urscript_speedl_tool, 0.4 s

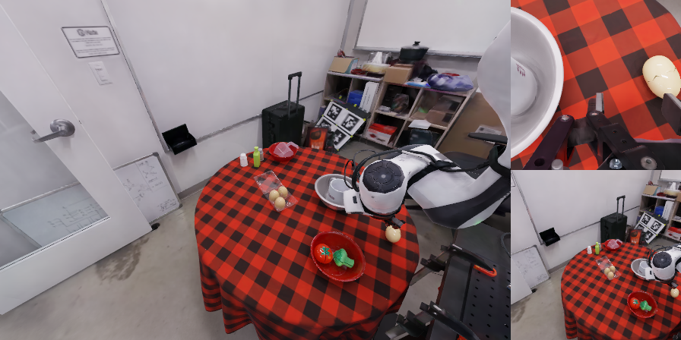R 391 542 396, 44 84 33, 55 4 -84, 60. Camera 642, -3 63 78, 100 5 0

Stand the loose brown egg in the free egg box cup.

speedl(in_tool([-0.023, 0.093, 0.013, 0.10, 0.35, -0.54]), a=5)
rq_move(80)
